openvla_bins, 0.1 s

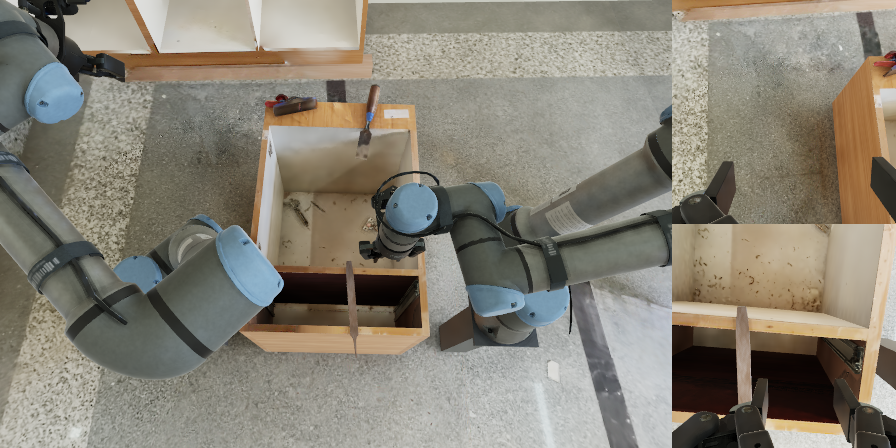R 116 75 925, -2 34 94, 100 -5 3, 47. L -479 -299 823, 1 -7 100, 100 1 -1, 88. Camera 1065, 1 -40 -92

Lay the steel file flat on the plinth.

115 141 135 125 129 127 134 128 128 128 128 128 128 255
